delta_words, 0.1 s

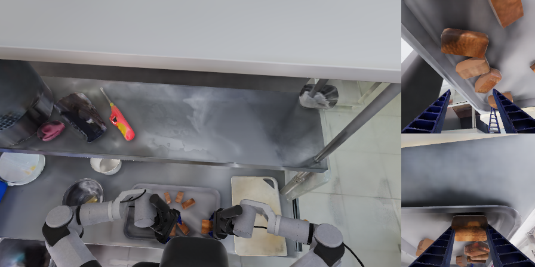R 62 1217 176, -34 94 3, -7 1 -100, 48. L -85 1187 152, 30 94 -15, 43 1 90, 72. Camera 1237, 1 88 47, 100 -2 0

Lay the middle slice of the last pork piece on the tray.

R right 0 close 3 L right 61 up 1 near 1 ccw 9 open 1
